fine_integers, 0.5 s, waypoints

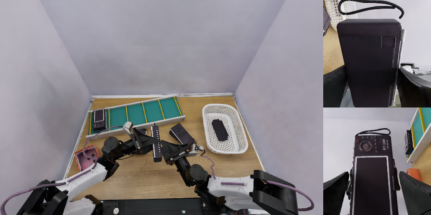R 228 -29 232, 91 40 10, 9 4 -99, 85. L 245 13 236, 44 -90 0, -11 -6 99, 76. Camera -66 -8 887, 62 -3 -78, -5 -100 -1
22806,-2887,23154,-12901,8425,-9345,8519,24509,1331,23624,15691,2674,4557,7566

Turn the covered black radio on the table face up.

20449,-913,23271,-13174,7641,-8530,8599,24508,1331,23624,15691,2674,4557,6072
